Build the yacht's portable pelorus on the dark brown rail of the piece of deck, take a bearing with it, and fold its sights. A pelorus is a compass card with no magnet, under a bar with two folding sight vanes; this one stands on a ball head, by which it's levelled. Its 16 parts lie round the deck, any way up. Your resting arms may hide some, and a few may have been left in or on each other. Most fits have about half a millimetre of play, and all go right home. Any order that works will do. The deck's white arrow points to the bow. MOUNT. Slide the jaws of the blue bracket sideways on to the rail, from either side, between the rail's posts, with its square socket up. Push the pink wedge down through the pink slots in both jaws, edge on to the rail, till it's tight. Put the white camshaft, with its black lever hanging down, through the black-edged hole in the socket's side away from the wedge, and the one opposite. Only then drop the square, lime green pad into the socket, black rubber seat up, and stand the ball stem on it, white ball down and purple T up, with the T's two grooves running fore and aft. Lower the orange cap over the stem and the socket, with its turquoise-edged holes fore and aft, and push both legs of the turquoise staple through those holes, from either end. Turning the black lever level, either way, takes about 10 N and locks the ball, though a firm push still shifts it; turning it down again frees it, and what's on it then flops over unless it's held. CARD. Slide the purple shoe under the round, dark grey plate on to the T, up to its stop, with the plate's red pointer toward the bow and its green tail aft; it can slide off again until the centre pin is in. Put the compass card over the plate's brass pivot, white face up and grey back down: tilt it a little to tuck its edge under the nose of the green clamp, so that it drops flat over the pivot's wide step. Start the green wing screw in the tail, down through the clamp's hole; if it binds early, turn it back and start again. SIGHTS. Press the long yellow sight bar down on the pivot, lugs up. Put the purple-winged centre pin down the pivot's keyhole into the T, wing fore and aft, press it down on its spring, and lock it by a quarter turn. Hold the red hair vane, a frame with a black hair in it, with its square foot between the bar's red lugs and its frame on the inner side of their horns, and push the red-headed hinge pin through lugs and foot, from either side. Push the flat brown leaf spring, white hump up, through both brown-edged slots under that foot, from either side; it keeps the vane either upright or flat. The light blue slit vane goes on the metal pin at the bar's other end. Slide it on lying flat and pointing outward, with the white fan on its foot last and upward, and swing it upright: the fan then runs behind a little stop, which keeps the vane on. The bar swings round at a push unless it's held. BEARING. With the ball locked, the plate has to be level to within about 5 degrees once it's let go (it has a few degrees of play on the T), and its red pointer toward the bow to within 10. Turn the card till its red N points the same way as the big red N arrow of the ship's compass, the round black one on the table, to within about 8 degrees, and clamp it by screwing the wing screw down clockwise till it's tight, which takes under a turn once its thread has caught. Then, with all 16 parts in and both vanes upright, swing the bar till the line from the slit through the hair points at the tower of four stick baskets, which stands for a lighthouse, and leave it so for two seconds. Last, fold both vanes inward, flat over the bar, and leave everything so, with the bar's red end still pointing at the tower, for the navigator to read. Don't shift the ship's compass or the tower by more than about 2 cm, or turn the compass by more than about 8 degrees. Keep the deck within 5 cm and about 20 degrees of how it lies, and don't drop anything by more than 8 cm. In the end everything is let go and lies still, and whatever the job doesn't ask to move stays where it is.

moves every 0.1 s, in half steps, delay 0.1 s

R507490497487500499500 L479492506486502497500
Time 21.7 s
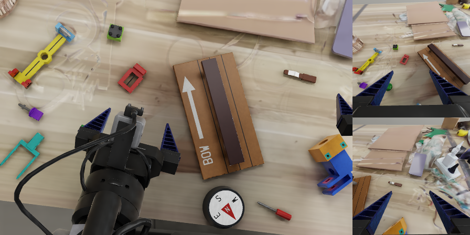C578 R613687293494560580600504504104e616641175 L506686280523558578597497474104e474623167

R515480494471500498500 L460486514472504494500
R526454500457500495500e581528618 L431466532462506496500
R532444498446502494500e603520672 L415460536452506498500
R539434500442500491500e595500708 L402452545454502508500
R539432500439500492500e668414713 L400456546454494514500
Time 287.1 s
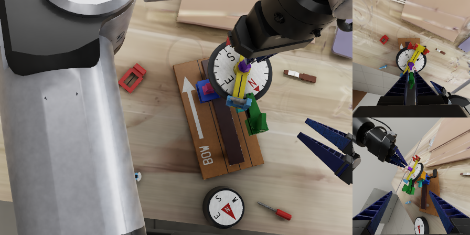C578 R572664274423520561549580535102e655621178 L549661299495600495597506525019e492582287

hold
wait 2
L500510500499496498500
L498516501
L496518500500496500500
L497514499500496500500
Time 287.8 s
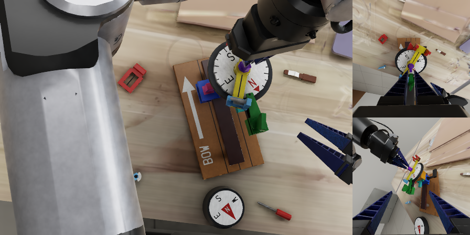C578 R572664274423520561549580535102e655621178 L549663299496600495596505527019e491583287

L497510499
L497508499
L497510499
L499512498
L499510498
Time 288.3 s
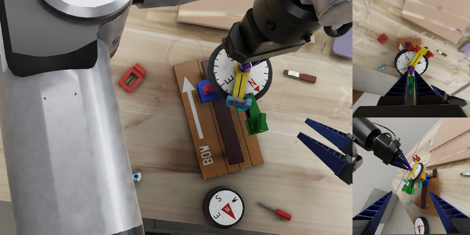C578 R572664274423520561549580535102e655621178 L549666299496600495596505528019e491584287

L500504500500498500482
L500502500500498500482
L500500500500500500493
L500500500500500500494
L500500500500500500494
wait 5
L500502500
hold
hold
L500502500500490500494
L500502500502480499494
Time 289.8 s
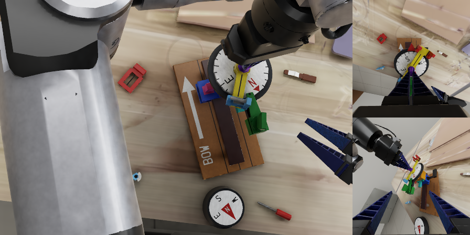C578 R572664274423520561549580535102e655621178 L549667299496600495595505530008e490585287

L500500500502476499494
L499500498501478502494
L500500500501478502494
L500500500501476502494
L499500498503456501494
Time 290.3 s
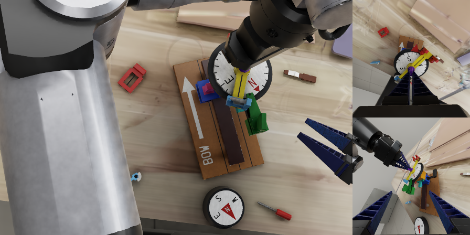C578 R572664274423520561549580535102e655621178 L549667299496600495587506550008e489585286

L499500498503438501494
L500500500503432503494
L500502500503432503494
L499500498503432503494
L499500498503432503494
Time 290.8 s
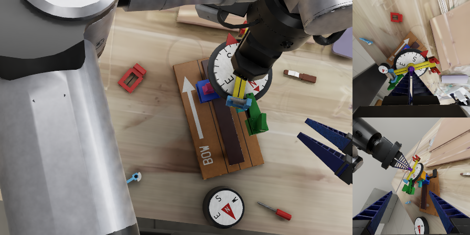C578 R572664274423520561549580535102e655621178 L549667299497600496544505590007e487584286

L500500500503432503494e493512498
L500500500503432503494e493514498
L502500499503432501494
L500500500503432503494
L500500500503462501494
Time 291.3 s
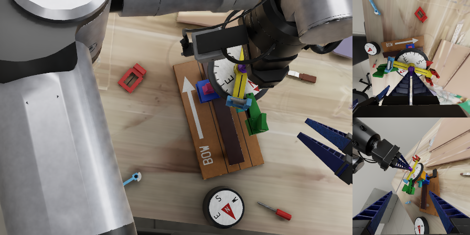C578 R572664274423520561549580535102e655621178 L549667299497600496481503598007e486586286

L500500500502492499494
hold
hold
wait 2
L500500500500500500514
L500500500500500500508
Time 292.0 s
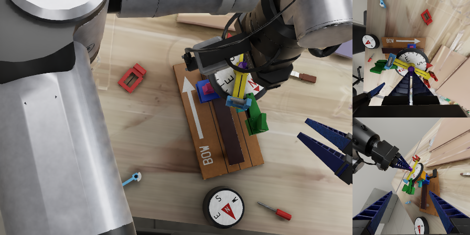C578 R572664274423520561549580535102e655621178 L549667299497600497471502596008e486586286

L500500500500500500505
hold
hold
hold
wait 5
R505518481507490484460 L500484500
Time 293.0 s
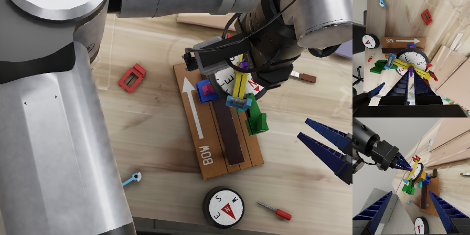C578 R572664274423520561549580535102e656620178 L549667299497600497471502596015e485585286

R511536461512482471460 L500466500
R518558432518470452460 L496452501492484497500
R522572414523462439464 L492450501482470492500
R521576408524460437477e530448499 L485458506476456488500
R521574408523460439490e515460490 L480468504471448486500
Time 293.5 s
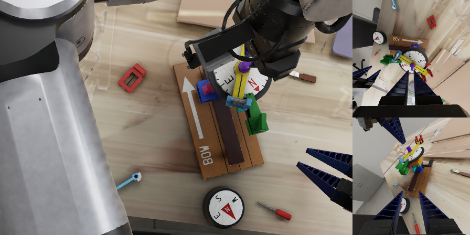C578 R576677260423542548564550559041e661613179 L548658298502599488457512590015e482582285

R522572409523462439500 L479478502473452487500
R522572409523462439500 L484480504478458487500
R516566416521466444500 L492484501483468490500
R516558427517470450500 L493490503486476493500
R512540448512480465500 L496494501494488496500
